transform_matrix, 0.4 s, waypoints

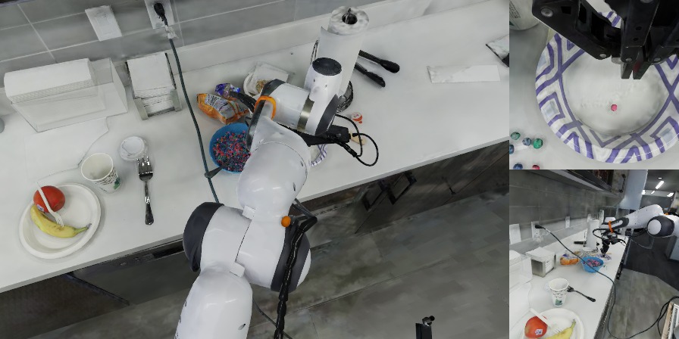R 703 -277 44, 1 0 -100, 8 -100 0, 8. Camera 101 -113 1037, 45 0 -89, 1 -100 0
matrix: 0.996 0.085 0.006 0.703 0.085 -0.996 -0.003 -0.277 0.005 0.004 -1.000 0.044; gripper: 0.008

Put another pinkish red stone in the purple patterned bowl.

matrix: 0.998 0.067 -0.001 0.699 0.067 -0.998 0.000 -0.275 -0.001 0.000 -1.000 0.043; gripper: 0.000
